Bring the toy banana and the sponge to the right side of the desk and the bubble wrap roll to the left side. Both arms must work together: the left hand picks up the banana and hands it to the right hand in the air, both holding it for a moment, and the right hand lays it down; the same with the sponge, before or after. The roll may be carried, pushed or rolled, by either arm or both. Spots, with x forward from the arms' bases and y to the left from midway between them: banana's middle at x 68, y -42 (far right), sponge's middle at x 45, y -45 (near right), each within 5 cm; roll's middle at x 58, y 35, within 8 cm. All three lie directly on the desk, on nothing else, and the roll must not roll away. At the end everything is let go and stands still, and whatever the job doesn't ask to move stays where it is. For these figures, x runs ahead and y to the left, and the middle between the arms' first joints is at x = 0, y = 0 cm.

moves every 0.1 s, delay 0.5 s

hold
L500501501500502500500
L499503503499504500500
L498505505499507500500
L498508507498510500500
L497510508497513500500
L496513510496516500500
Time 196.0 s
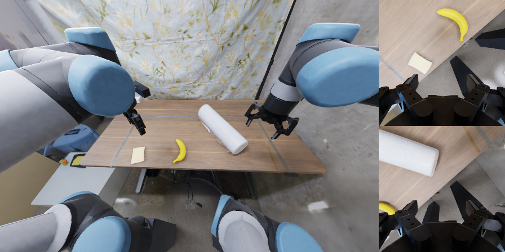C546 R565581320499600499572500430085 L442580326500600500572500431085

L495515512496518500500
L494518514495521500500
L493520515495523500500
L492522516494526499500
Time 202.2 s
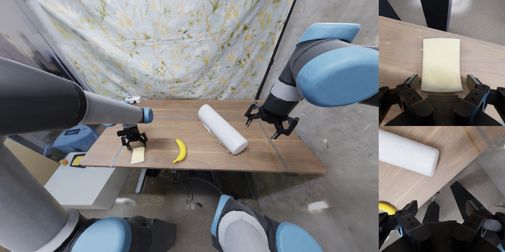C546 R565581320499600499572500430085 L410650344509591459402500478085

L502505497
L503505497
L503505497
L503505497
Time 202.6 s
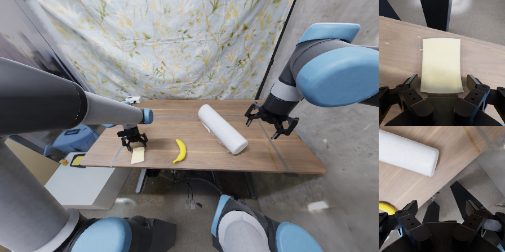C546 R565581320499600499572500430085 L411651343509591459402500478085

L502504497
L502504498
L502503498
L502502499
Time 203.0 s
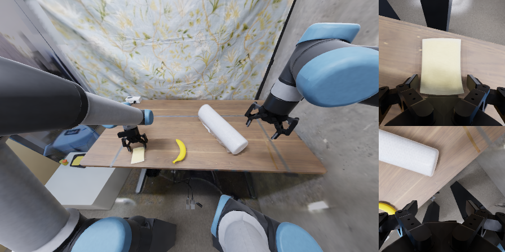C546 R565581320499600499572500430085 L411652343509591459402500478085

L502502499
L501501499
hold
hold
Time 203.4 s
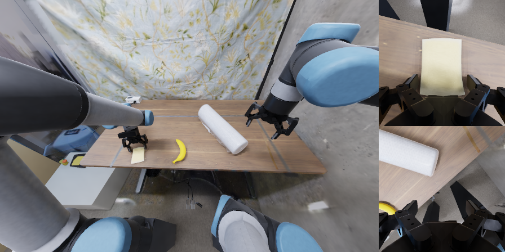C546 R565581320499600499572500430085 L411652342509591459402500478085

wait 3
L500500500500500500460
L500499500500500500460
L500499500500500500460
hold
L500499500500500500460
L500499500500500500460
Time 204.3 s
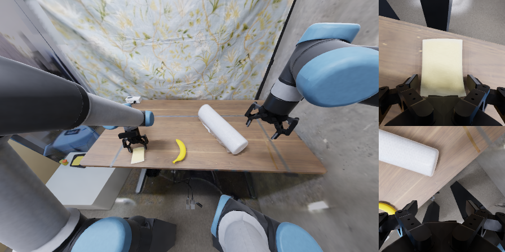C546 R565581320499600499572500430085 L411653342509590458402500478085

L502487501500499500460
L504476502500498500460
L517461506500491500490
L529448511501484500490
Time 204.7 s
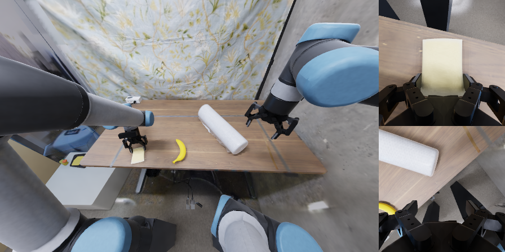C546 R565581320499600499572500430085 L411653342509590458402500478070

L541446516501477500490
L549448519501472500490
L554451520501470500490
L556454521501468500490
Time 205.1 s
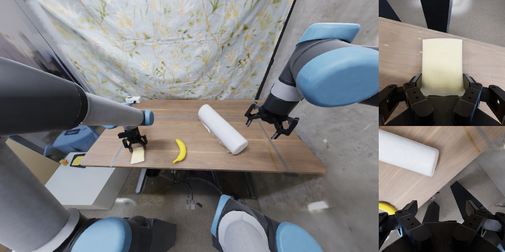C546 R565581320499600499572500430085 L412651342510590458403500478070

L557456522500468500490
L558457522500467500490
L558457522500467500490
L558457522501467500490
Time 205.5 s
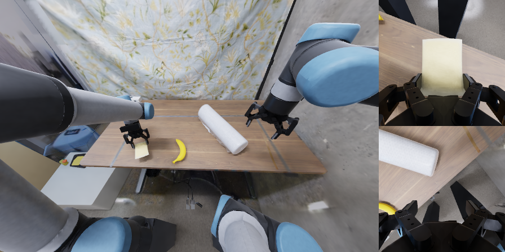C546 R565581320499600499572500430085 L420640345516590460408500462070

L558457522501467500490
L558457522501467499490
L558457522501467499490
L558457523501467499490
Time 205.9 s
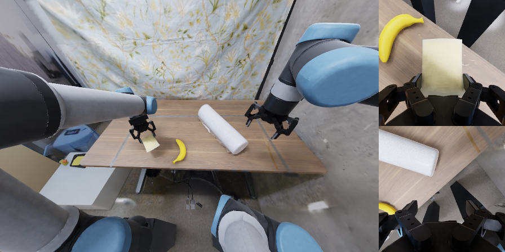C546 R565581320499600499572500430085 L434630350526590466421499438070

L558457523501467499490
L558457523501467500490
L558457522501467500490
L558456522501467500490
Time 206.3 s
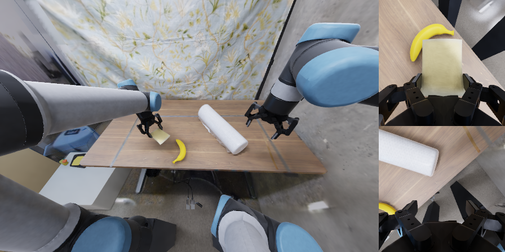C546 R565581320499600499572500430085 L448620354534591474441499419070

L552460520501471499490
L547464518501474499490
L533473513501482499490
L522481509501488499490
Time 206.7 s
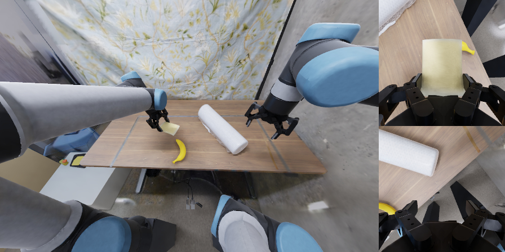C546 R565581320499600499572500430085 L461611360539591485466499406070

L512487506501493499490
L506492504501497500490
L503494503
L501495502
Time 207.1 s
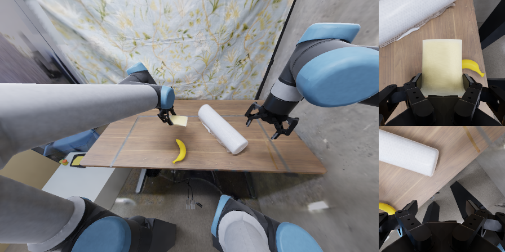C546 R565581320499600499572500430085 L474603364542591495490499401069

L501496502
L500497501
hold
hold
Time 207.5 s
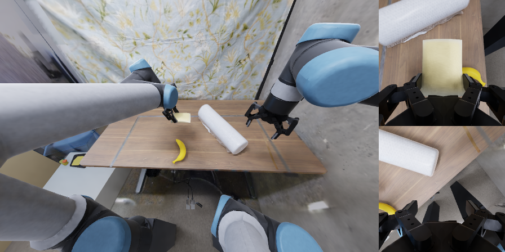C546 R565581320499600499572500430085 L478600365542591498498499400069

hold
hold
hold
R499500502
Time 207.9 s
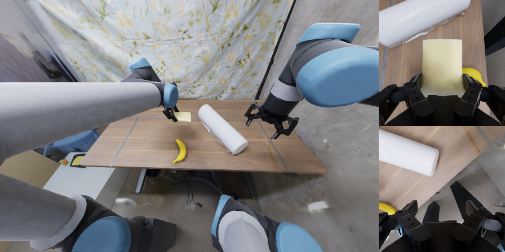C546 R565581320499600499572500430085 L478599366542591499498500400069

R496500506501502501500
R490499514501505502500
R483499523502509504500
R475498533503513506500
R467498542503516508500
R459498550503519509500
R450499555502521511500
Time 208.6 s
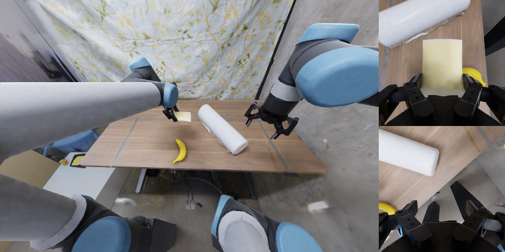C546 R565581320499600499572500430085 L478598366542591499498500400069

R442500559501523512500
R433502561500525514500
R426503561499526515500
R420505559497526515500
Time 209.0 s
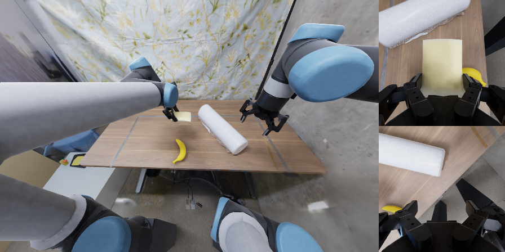C546 R560581327494600501564505423085 L478598366542591499498500400069

R415506556495526516500
R412508551493525516500
R411509546492524515500
R412510540491522514500
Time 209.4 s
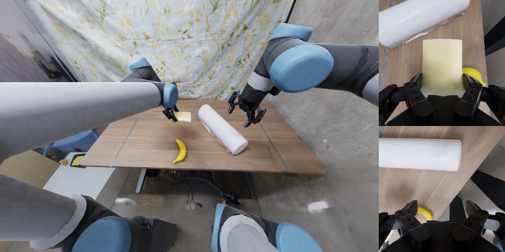C546 R547581341485599504548511413085 L478598366542591499498500400069

R416510533490520513500
R423510527490518512500
R432509521491515510500
R444507516492512508500
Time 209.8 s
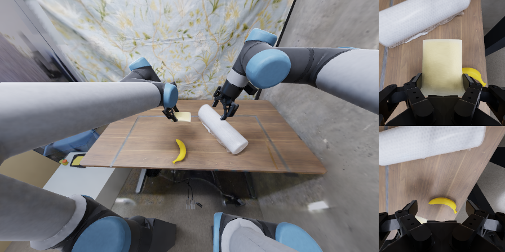C546 R527583354473596505526512404085 L478599366542591499498500400069

R459505512494509506500
R473503508496506504500
R484501505498503502500
R491500503
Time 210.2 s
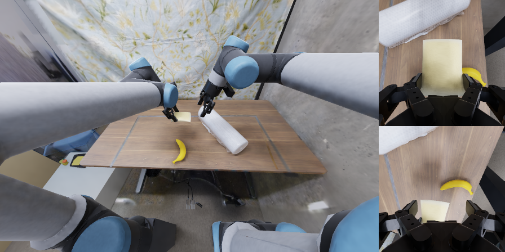C546 R507586362463593503508506400085 L478599366542591499498500400069

R495499503
R497499502
R498498502
R498498502
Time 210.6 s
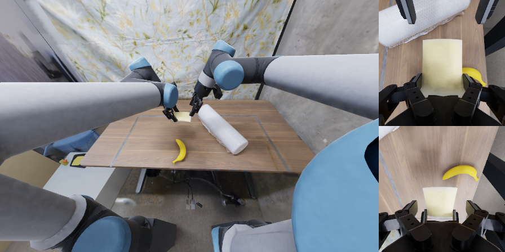C546 R497588365458591500499500400085 L478599366542591499498500400069

R499499501
hold
hold
hold
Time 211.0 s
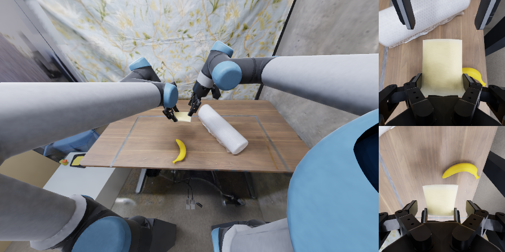C546 R495588365458591500498499400085 L478599366542591499498500400069

hold
L503493500
L506487499
L509480499
L511475499
L512472499
L513471500
L512473500
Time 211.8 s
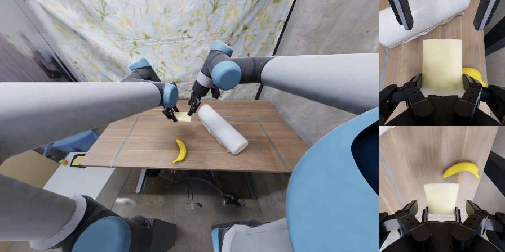C546 R495588366458591501498500400085 L478598366542591499498500400069

L511476500
L508482500
L505487499
L503492499
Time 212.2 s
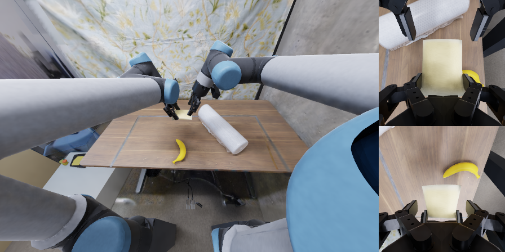C546 R495588366458591501498500400085 L480594366542591499498499400069

L502494499
L502495500
L502496500
L501496500
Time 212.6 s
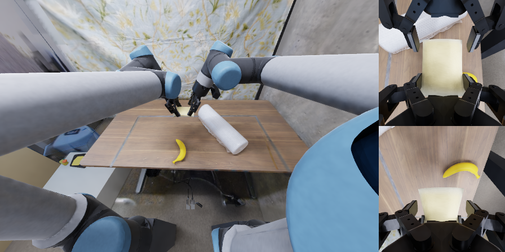C546 R495588366458591500498500400085 L483589366542591499498499400069

L501497500
hold
hold
hold
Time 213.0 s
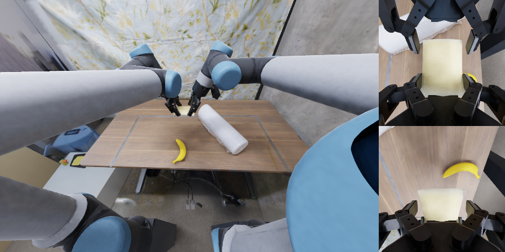C546 R495588366458591500498500400085 L483588366542591499498499400069

hold
hold
R500500501500500500460
R500500501500500500460
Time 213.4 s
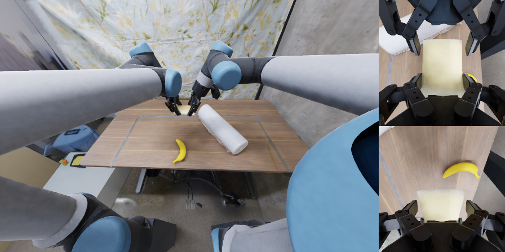C546 R495588365458591500498500400085 L483587366542591499498500400069

R500500501500500500460
hold
R500500500500500500460
R499500500500500500460
R499500500500500500460
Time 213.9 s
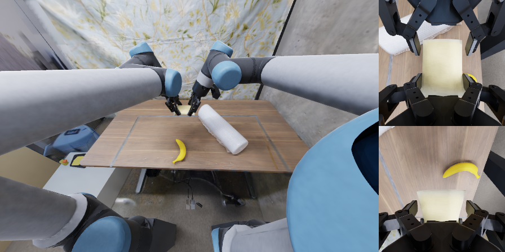C546 R495588365458591500498500400085 L483587366542591499498500400069

R499500500500500500460
hold
hold
hold
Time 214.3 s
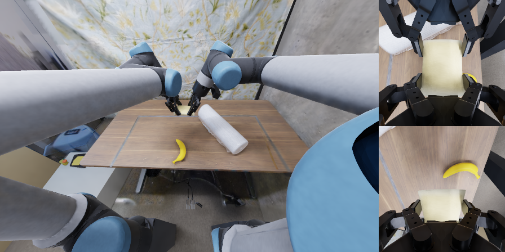C546 R495588366458591501498500400070 L483587366542591499498500400069

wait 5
L500501500500500500516
L500501500500500500516
L498496500500500500516
L495491500500500500516
L491481500500500500516
L486471500
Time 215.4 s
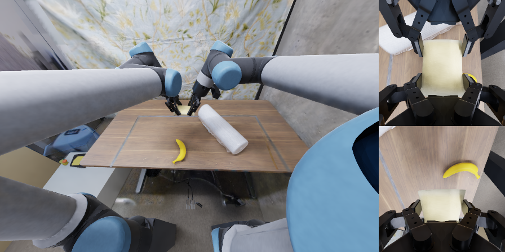C546 R495588366458591501498500400070 L483587366542591499498500400069

L484466500
L483464500
L487472500
L491481500
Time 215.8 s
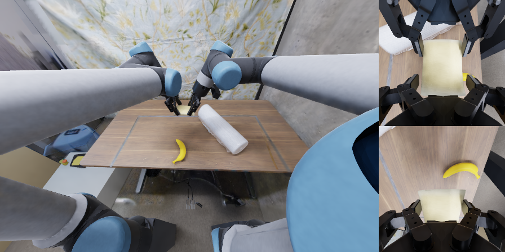C546 R495588366458591501498500400070 L483586366542591499498500400084

L495488500
L497493499
L498495499
L498497499
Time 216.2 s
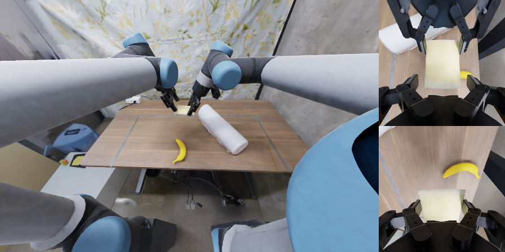C546 R495588366458591501498500400070 L480580366542591499498500400085

L499497499
hold
hold
hold
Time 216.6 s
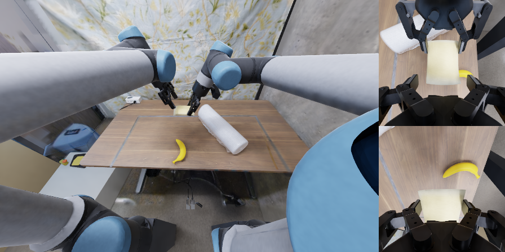C546 R495588366458591500498500400070 L478577366542591499498500400085

hold
hold
hold
R506501503
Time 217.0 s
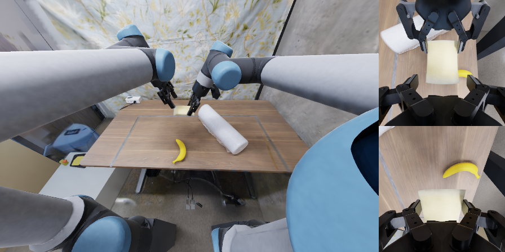C546 R495588366458591500498500400070 L478576366542591499498500400085

R523506509
R550514519501501498490
R582524527501501497490
R616534532500501496490
R599530525500501497490
R622536521499501497490
R642540513499500497490
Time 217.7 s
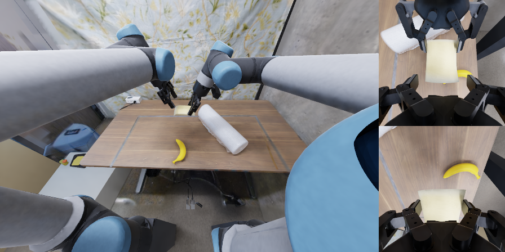C546 R496588367458591501498500400070 L478576366542591499498500400085

R617534507
R638539498
R602530494
R623535484498500500490
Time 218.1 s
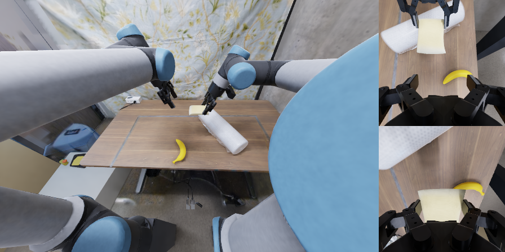C546 R518594374460592502498501400070 L478575366542591499498500400085

R639539471
R614533473
R625536461498500502490
R625536450498500503490
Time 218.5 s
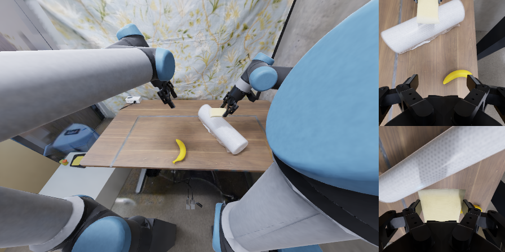C546 R549602377462593502498502400069 L478575366542591499498500400085

R597529457498500503490
R596529449499500504490
R587527447499500504490
R578525448500500504490
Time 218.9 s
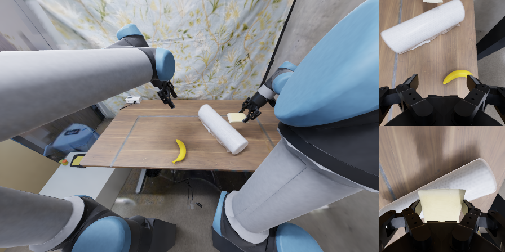C546 R578610373463593502498501400069 L478575366542591499498500400085

R562521455500500504490
R541515468
R523510479
R511506487
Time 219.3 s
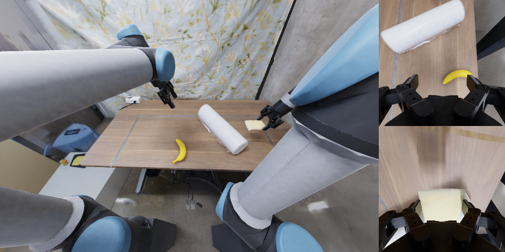C546 R604617363461592501498500400069 L478576366542591499498500400085

R505504492
R501503494
R500503496
R499502497
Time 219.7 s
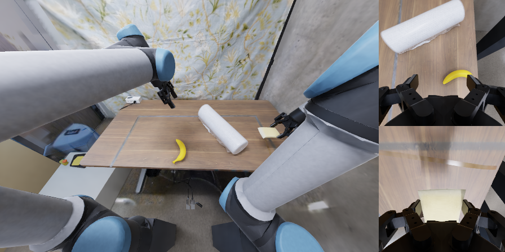C546 R621621353459591501498501400069 L478576366542591499498500400085

R499502498
hold
hold
hold
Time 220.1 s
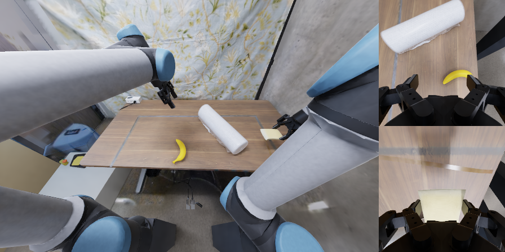C546 R623622352458591501498501400069 L478576366542591499498500400085

hold
hold
L500503500
L501510501500504500500
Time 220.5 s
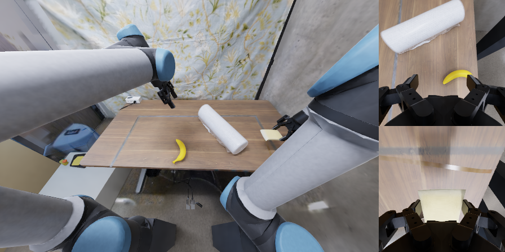C546 R622623351457590501498500400069 L478576366542591499498500400085

L503521501501509501500
L505534500501515502500
L507547499501522503500
L508559497501528504500
L509570495501533504500
L509578492501537504500
L508584489501541503500
L507587485500543502500
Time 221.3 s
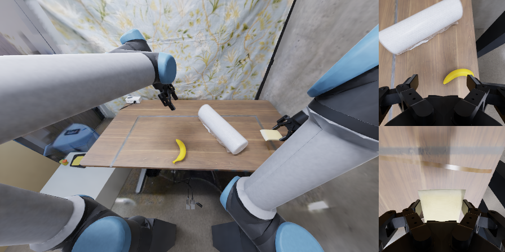C546 R622623351457590501498500400069 L479580366541591497492500400085

L505588481499544501500
L504586478498544500500
L502583476498542499500
L500577475497540498500
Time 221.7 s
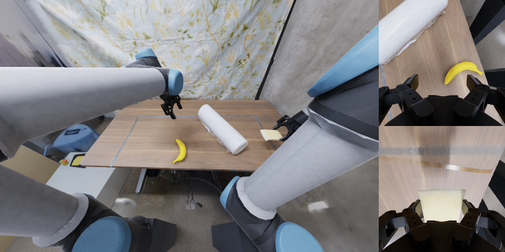C546 R622623351457590501498500400069 L481596365536592487466500406085

L499569475497536497500
L498559477497532497500
L498547480497526497500
L498534485498519497500
